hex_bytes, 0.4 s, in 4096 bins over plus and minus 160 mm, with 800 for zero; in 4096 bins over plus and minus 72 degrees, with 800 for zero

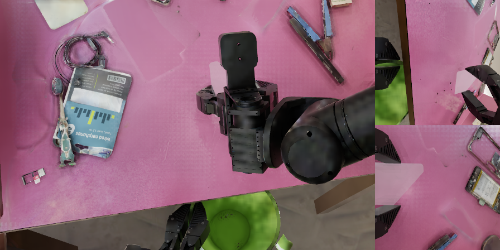R 78 999 313, -5 87 49, 99 0 11, 71. L 12 1068 120, 30 52 80, 94 -29 -16, 9. Camera 1026, 0 97 25, 100 0 0

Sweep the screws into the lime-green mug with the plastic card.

80381887B7FE8017FE71F800800800800800800FFF
